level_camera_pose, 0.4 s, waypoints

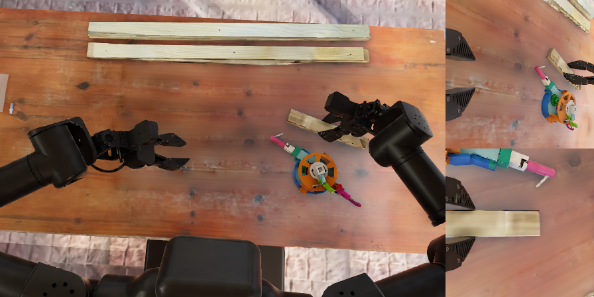R 321 1097 320, -31 94 12, 36 0 93, 39. L -112 984 217, 65 75 13, 20 0 -98, 39. Camera 1122, 0 97 23, 100 0 0
R580774330469594512536500593039 L472746304565575513520500402039

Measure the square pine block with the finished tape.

R579775330468594513537500593000 L472746304565575513520500402040
